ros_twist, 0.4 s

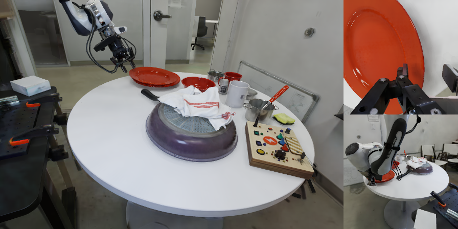R 535 352 54, 40 -34 -85, -67 53 -52, 53. Camera 315 -607 365, 39 76 -52, 90 -42 7

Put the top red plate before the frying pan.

twist: {linear: {x: 0.003, y: -0.005, z: -0.008}, angular: {x: -0.43, y: -0.55, z: 0.00}}
gripper: {position: 0.048}
